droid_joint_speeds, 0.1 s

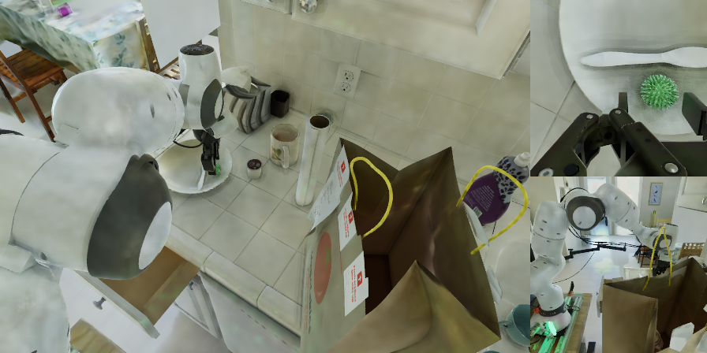R joints -10 24 30 -105 -14 125 88, 606 184 57, -1 -1 -100, 88 48 -1, 54. Camera 138 -263 756, 55 33 -76, 52 -85 1

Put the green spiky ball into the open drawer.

[0.03, 0.06, -0.04, -0.02, -0.03, 0.08, 0.02, 0.38]
